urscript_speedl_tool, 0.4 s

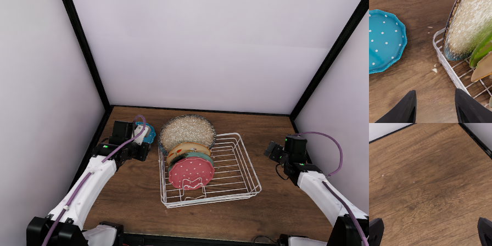R 437 706 475, 27 63 73, 88 14 -45, 88. L -149 667 461, 30 74 60, 92 -6 -38, 36. Camera 859, 2 74 67, 100 -2 0

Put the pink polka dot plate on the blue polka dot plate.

speedl(in_tool([0.000, 0.000, 0.000, 0.00, 0.00, 0.00]), a=5) # right
rq_move(0) # right
speedl(in_tool([-0.014, 0.108, -0.052, 0.04, 0.18, 0.45]), a=5) # left
rq_move(148) # left
